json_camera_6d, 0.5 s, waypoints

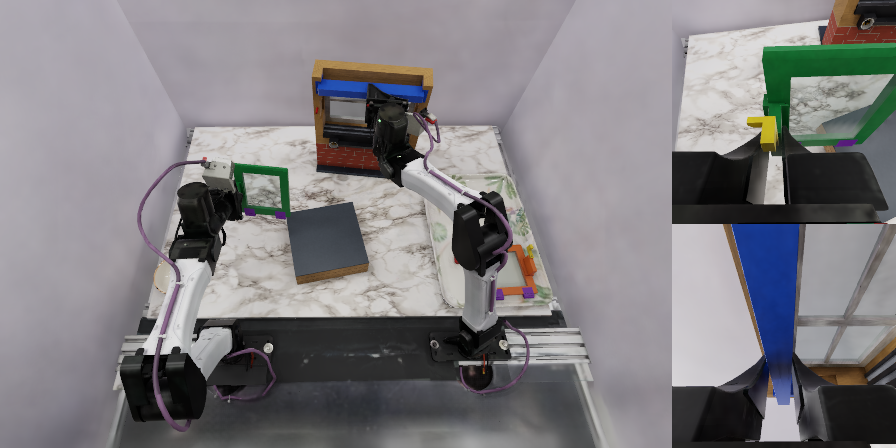R 96 -342 911, 9 -87 48, 0 48 88, 21. L -251 -74 886, 14 -64 75, 99 12 -8, 12. Camera 949, 0 -50 -87
{"right": {"position": [0.096, -0.342, 0.911], "rotation": [0.996, 0.077, -0.039, -0.002, 0.479, 0.878], "gripper": 0.021}, "left": {"position": [-0.251, -0.074, 0.886], "rotation": [0.040, -0.754, -0.656, 0.989, 0.125, -0.082], "gripper": 0.012}}

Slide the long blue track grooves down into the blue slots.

{"right": {"position": [0.097, -0.348, 0.914], "rotation": [0.996, 0.076, -0.039, -0.003, 0.486, 0.874], "gripper": 0.001}, "left": {"position": [-0.251, -0.074, 0.886], "rotation": [0.039, -0.754, -0.656, 0.989, 0.123, -0.083], "gripper": 0.000}}
